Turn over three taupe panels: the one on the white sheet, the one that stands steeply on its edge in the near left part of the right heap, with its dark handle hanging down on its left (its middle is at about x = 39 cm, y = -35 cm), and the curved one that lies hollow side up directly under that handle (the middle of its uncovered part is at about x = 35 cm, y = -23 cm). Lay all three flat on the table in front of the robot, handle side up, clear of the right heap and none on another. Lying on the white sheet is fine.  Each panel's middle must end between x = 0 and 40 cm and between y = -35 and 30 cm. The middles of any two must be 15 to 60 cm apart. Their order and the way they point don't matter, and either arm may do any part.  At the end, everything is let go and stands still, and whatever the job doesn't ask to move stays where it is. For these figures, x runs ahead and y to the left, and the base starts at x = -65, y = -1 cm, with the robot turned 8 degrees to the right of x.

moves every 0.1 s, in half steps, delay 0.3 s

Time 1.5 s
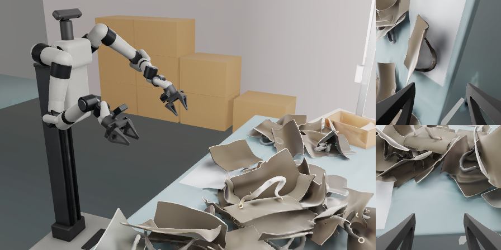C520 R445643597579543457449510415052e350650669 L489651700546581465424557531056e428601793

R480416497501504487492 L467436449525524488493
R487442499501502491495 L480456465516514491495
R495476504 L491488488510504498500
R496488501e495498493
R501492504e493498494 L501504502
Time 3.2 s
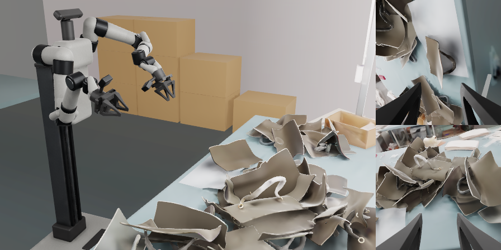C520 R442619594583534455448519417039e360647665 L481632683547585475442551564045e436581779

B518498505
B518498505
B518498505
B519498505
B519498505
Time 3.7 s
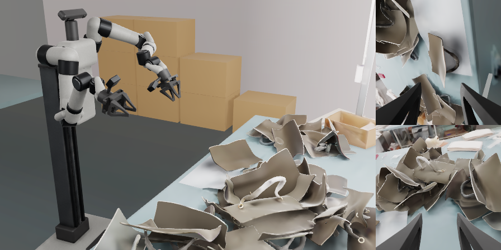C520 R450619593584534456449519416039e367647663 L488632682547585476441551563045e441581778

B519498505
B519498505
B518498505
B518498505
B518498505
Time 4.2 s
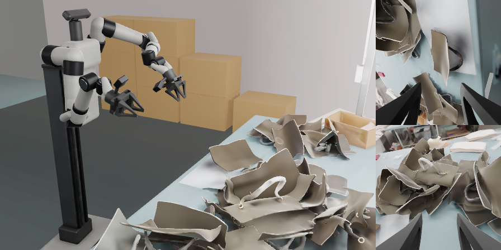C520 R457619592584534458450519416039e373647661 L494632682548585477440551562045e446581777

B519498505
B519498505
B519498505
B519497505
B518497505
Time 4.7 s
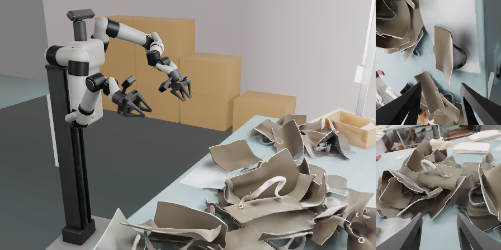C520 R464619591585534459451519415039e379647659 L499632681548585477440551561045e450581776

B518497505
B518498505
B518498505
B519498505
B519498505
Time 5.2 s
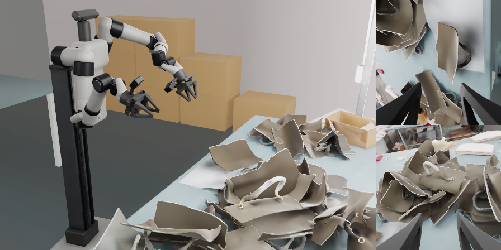C520 R471618590585533460452519414039e386647657 L506632681548585478439551561045e455581775

B519498505
B519498505
B518498505
B518498505
B518499505
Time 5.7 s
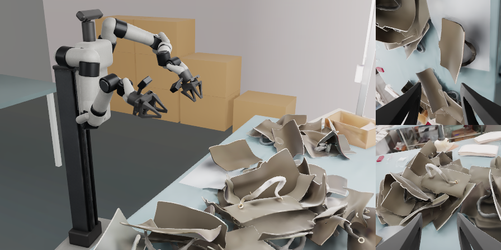C520 R479618589586533461453519414039e392647655 L512632680549585478438551560045e460581773

B518499505
B519499505
B514499503
B509499502
hold
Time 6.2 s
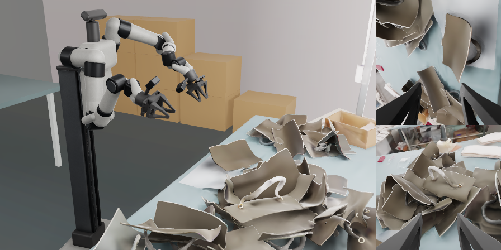C520 R486618589586533462454519413039e398647653 L518632680549585479437551559045e465581772

hold
hold
hold
R500514500e499514502 L499512498e500514500
R500528500e499528502 L500526500e500528500
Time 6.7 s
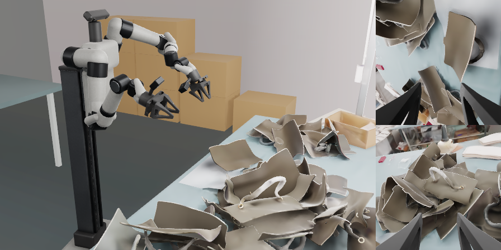C520 R488618588586533462455519413039e401648652 L520632680549585479437551559045e467581772

R498540501e501542502 L498540501e500538500
R498548501e502550499 L498546499e500546500
R498548499e500550500 L497546497e500546500
R500546500e501548502 L498544499e500544500
R500544500e501546502 L498544499e501544502
R500546500e501546502 L498544499e501544502
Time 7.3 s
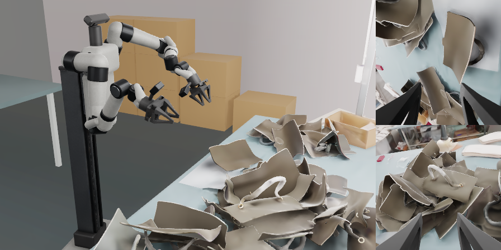C520 R488625588586533462454519413039e400653652 L520638680550584479437551559045e467587772

R500546500e499546502 L498544499e501544502
R500546500e499546502 L498544499e501544502
R500544500e499546502 L498544499e501544502
R500546500e499546502 L498546499e501544502
R500546500e499546502 L498546499e501544502
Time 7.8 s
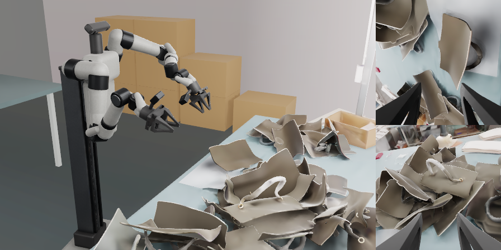C520 R488634588586533462454519413039e401662652 L520647680550584479437551559045e467596772

R498544501e499546502 L498544499e501544502
R498544501e499546502 L498544501e499544502
R500546500e499546502 L498544501e501544502
R500546500e499546502 L498546499e500544500
R500546500e499546502 L498546499e500544500
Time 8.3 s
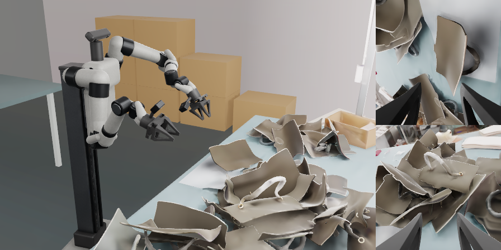C520 R488642588586533462454519413039e401671652 L520656680550584479437551559045e467605772

R500546500e499546502 L499544498e500544500
R500546500e499546502 L499544498e500544500
R498546501e499546502 L498544499e501544502
R498546501e499546502 L498544501e501544502
R500546500e498546501 L499544498e501544502
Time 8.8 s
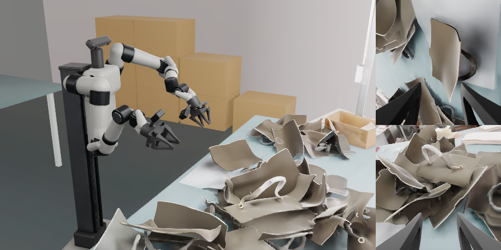C520 R488652588586533462454519413039e401680652 L520665680550584479437551559045e467614772

R499546498e498546501 L499544498e500544500
R500534500e499534502 L498534499e500532500
R500520500e499522502 L498522501e501520502
R498512501e499514502 L499510498e501512502
R498512499e498514501 L499508498e500508500
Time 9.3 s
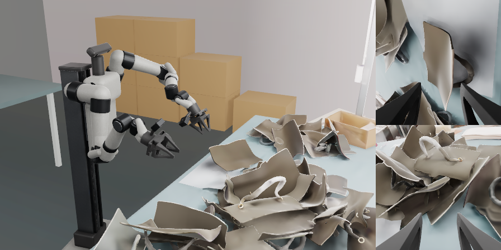C520 R488659588586533462454519413039e401687652 L520673680550584479437551559045e467621772

R498512499e500514500 L498508499e500508500
R498516501e500516500 L499508498e500508500
R500514500e498516501 L499508498e500510500
R500510500e498512501 L499508498e500508500
R500510500e500512500 L499508498e500508500
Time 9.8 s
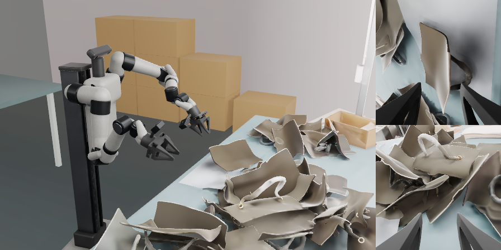C520 R488661588586533462454519413039e401689652 L520674680549585480437551559045e467623772

R498510501e500514500 L498510499e500508500
R498512501e500514500 L499510498e500510500
R500514500e499514502 L499508498e500510500
R501510502e499512502 L500508500e501508502
R500508500e498508501 L500506500e501506502
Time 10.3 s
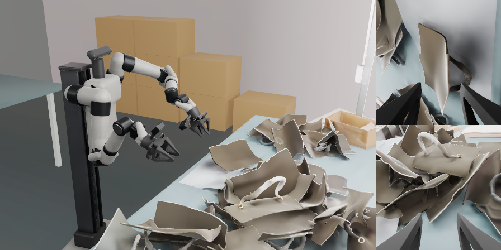C520 R488662588586533462454519413039e401690652 L520676680549585480437551559045e467624772

R499506498e500508500 L499504498e500506500
R498506501e500508500 L499504498e500504500
R498506501e500508500 Le500504500
R500506500e500508500 Le500502500
R499508498
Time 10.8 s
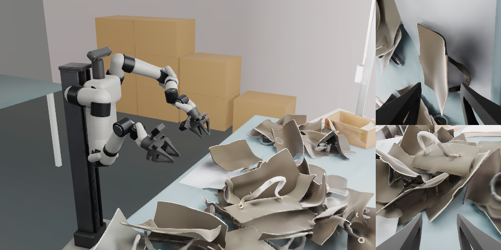C520 R488663588586533462454519413039e401691652 L520676680549585480437551559045e467625772

R498506499
R498504501
R500504500
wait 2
L513528496499502498500
L523556493
L519562494498500501500
L516560491
L523562485
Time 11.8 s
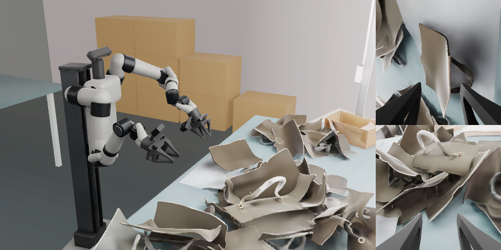C520 R488663588586534462454519413039e400691652 L523681679550584479438552558045e467628771

L515546489
L513536488
L520532483
L521536485
L514538490
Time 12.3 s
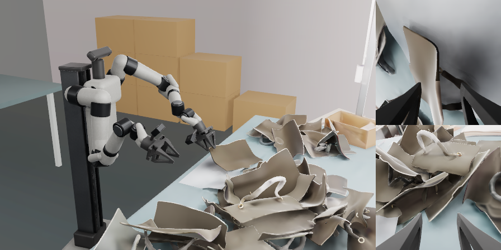C520 R488663588586534462454519413039e400691652 L528693678550584479437552558045e468636767

L508516491498502501460
L502502493498502499460
L501500496499502498471
L499500498500502500492
hold
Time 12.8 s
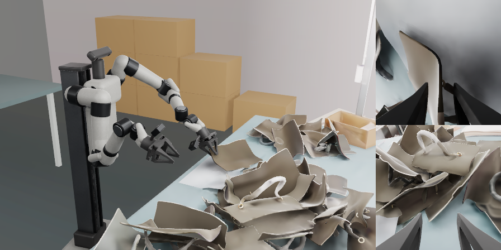C520 R488663588586534462454519413039e400691652 L531699676550584478438552558008e468639764

L499500496
hold
L499472498
L499444498
L501408498
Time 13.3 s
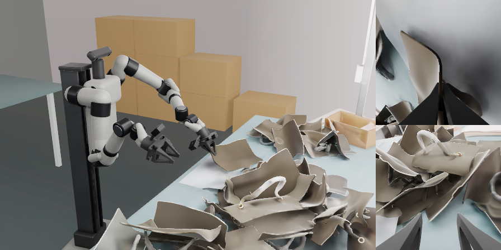C520 R488663588586534462454519413039e401691652 L531699676550584478438552558002e468638764

L506390500
L507430502
L506476505
L498506507
L497508505
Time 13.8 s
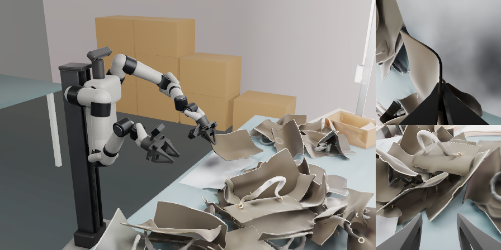C520 R488663588586534462454519413039e401691652 L532681675550583476439553559002e468632766

L497504503
hold
hold
hold
hold
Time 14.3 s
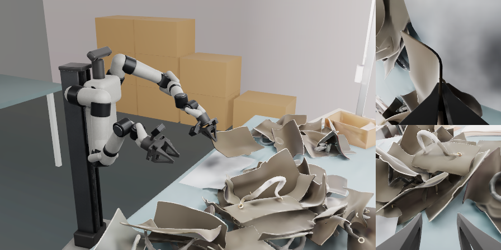C520 R488663588586534462454519413039e401691652 L531681675550584477439553559002e468630766

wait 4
L505502517510504497498
L510502533522510496498
L519498557538520493498
L528492573547524490498
R513504502491496505500 L534490586551524489498
R528508504480492510500 L534490584551524489498
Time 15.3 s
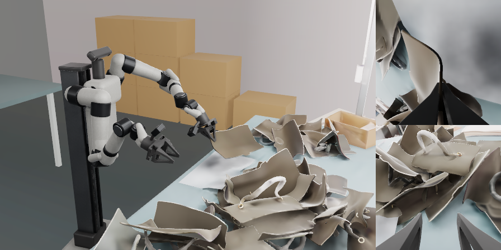C520 R488663588586534462454519413039e400691651 L531682680549586485445544571002e468626768

R548514508468484518500e456480436 L531492581553524488498
R557520508459480523500e452464418 L530492579553522488498
R559520507454478526500 L529492577553522488498
R556514506454478526500 L529492575553522488498
R556504504453478525500 L529492575553522488498
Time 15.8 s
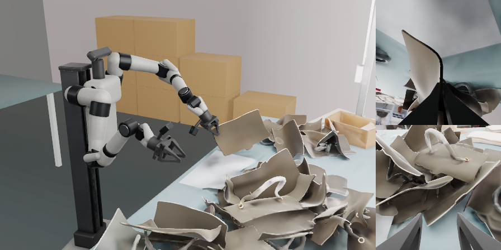C520 R498665590587535464463497407039e396686642 L537681701556582513466508594002e465614770

R554500507454476522500 L531494574553522490498
R550502508455476524500 L531494574553522490498
R545502505455476524500 L530494572553522490498
R543498506454474522500 L529498569553522490498
R541496504454476522500 L530500566553522490498
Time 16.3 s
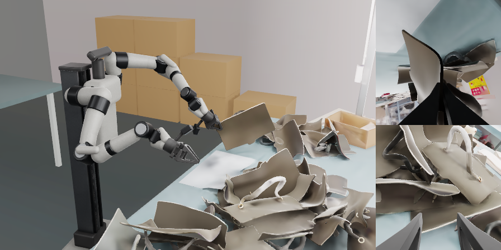C520 R512669593585541466487454412039e392671626 L543681720568564535485465593002e463608770

R538496507455476524500 L529502562554522492498
R538492509457474523500 L529504560552522493498
R535492506456474522500 L528506558552522493498
R531494507456476522500 L525508561554522492498
R528498510457476523500 L524510560554522492498
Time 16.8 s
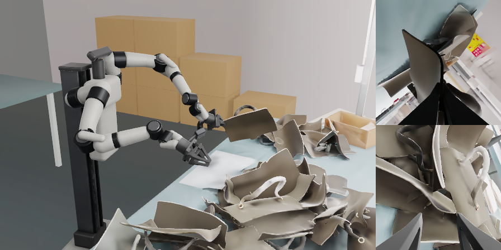C520 R522672597583547469520424438039e397654618 L549681737580538545497426567002e462607768

R526496511457474523500 L522512558554522492498
R524494511459474523500 L519516555552520493498
R522498512459474523500 L514524554551518495498
R522500516459474523500 L511530543543516496498
R518502518459474525500 L508536535537514497498
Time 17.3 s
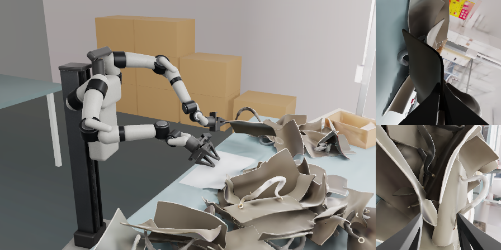C520 R529672599579553469548415478039e402642617 L554684753591511540500403525002e462610767

R516500518459474525500 L506540521524508497498e509548508
R513500515459474523500 L503542511516504497498e509550508
R511502516459474525500 L501536510508500498498
R509504516459474525500 L501526510
R507500517459474525500 L502516499506500507540
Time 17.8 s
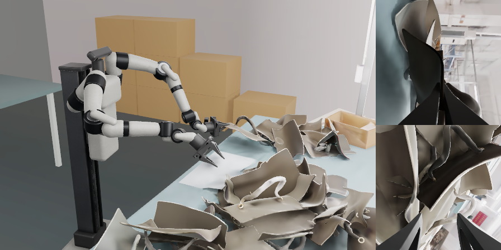C520 R532674602575557466566428522039e407635618 L556693759595499531499400500002e464617766

R505500517459474525500 L502518491510500518540
R500500515459474525500 L499522490511500524540
R498500515461472524500 L500518492513500521527
R498500513460474527500 L498520494513500523514
R495498512459474525500 L498520492513500523505e502506493
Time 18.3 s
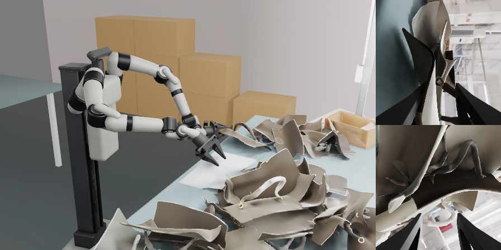C520 R533675606569561461569460560039e410629620 L555699759594507532510401494046e465621765

R494496516459472525500 L496518493513498521500e503506495
R491494513459474525500 L492522494509498522500
R491492511459474525500 L472520511507498517500
R491490513459474525500 L460508520507500508500
R489488512460472527500 L451494531505498503500
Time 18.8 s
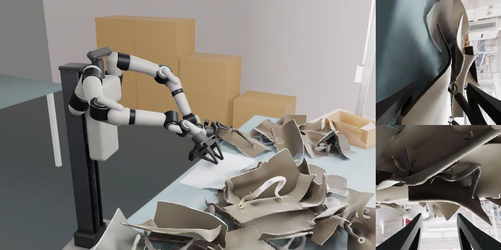C520 R531676609565561455556502583039e413622622 L553704757591524534530406486059e465619764

R485488513462472526500 L451480540
R484482511461472524500 L471442530502492499500
R483482513459472525500 L491412517502490499500
R484480517463474524500 L504390505501490498500e475438522
R485480521465474523500 L502390501500490500500e473442521
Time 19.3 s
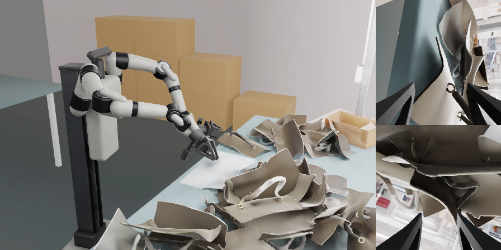C520 R526674610562559448530544585039e414616625 L542701762589527536534407484059e462612768

R489484514476480518500 L500418506501492502500
R495488510484488511500 L501440510502492501500
R498494507493494504500 L497476505
R500502508 L496496499
R500504506 L496506501
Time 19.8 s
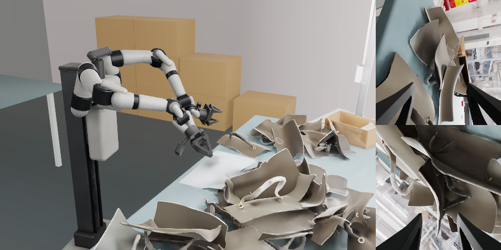C520 R523669612561555444506568573039e415610627 L543677763587525542533407485059e457600772

R499502504 L497508503
R499504504 L497508503
R499504504 L497506503
L499506502
L499506502
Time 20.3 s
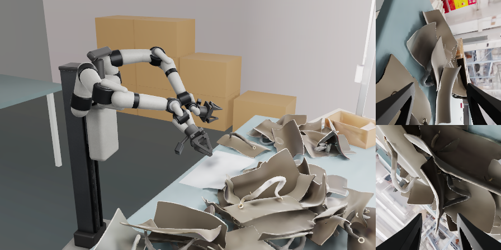C520 R523669613562555444505568573039e415609628 L543675763587525542534407486059e456598772

L501504502
hold
hold
B506500501
B510500501
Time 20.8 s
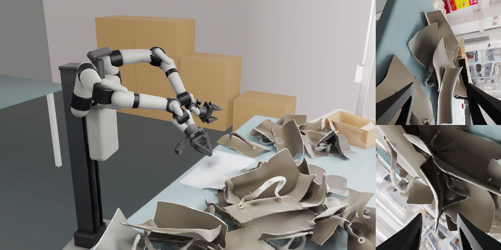C520 R523669613562556444504568573039e415609627 L542676763587526543535407486059e457598772

B515500501
B518500501
B519500502
B519501502
B519501502
B519501502
B519501502
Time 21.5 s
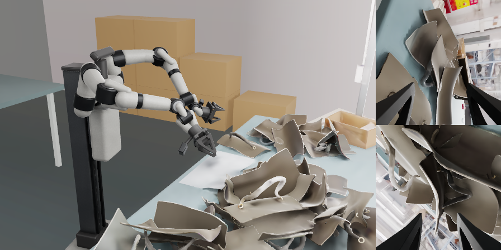C520 R528669612562556444504568573039e420609626 L547676761587526543535407486059e461598770

B519501502
B519501502
B519501502
B519501502
B519501502
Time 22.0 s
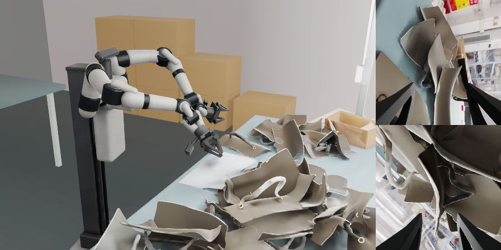C520 R534669611562556445504568573039e426609624 L553676760586526543535407486059e467598769

B519501501
B519501501
B519501502
B519501502
B519501502
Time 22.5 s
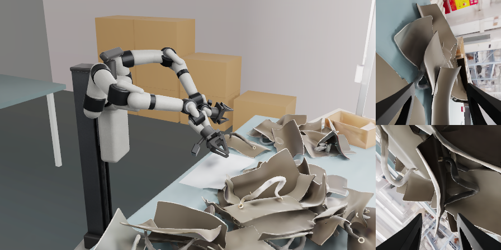C520 R540669609562556445503568573039e432609623 L559676759586526544535407486059e472598767

B519501502
B519501502
B519501502
B519501502
B519501502
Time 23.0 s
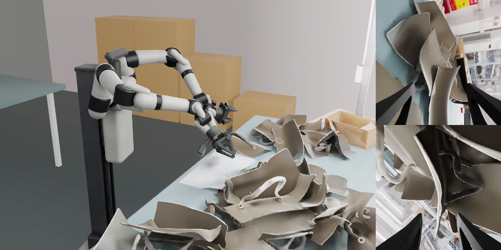C520 R547669608563556445503568573039e439609621 L564676758586526544535407486059e478598766

B519501502
B519501502
B519501502
B519501502
B519501501
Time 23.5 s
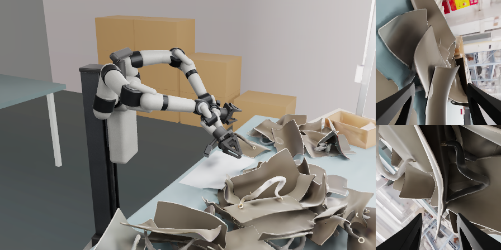C520 R553669607563556446503568573039e445609620 L570676757586526544535407486059e484598765

B519501501
B519502502
B519502502
B518501502
B518501502
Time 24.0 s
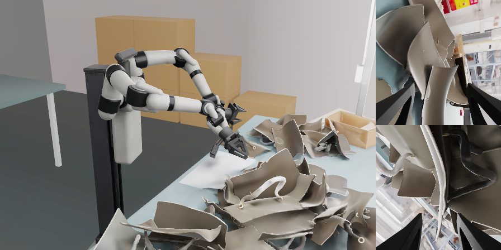C520 R559669606563556446502568573039e451609618 L576676756586526545535407487059e489598763

B513501501
B509501501
hold
hold
hold
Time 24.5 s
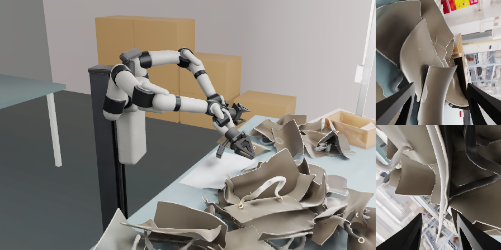C520 R565669605563556446502568573039e456609617 L580676756585526545535407487059e494598762

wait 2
R518522489
R535544478499498502500
R532552479
R531550483
R542538478
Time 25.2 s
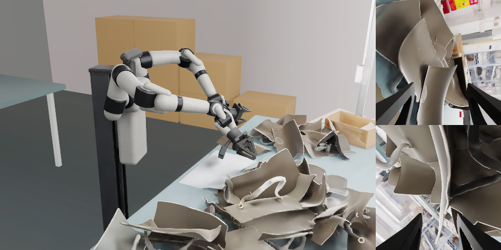C520 R568672603563555445501570572039e459611618 L581676756585526545535407487059e495598762

R537532477
R527534484e531512531
R517522495502500499460e521502523
R509504504502500499460
R508494506501498498476
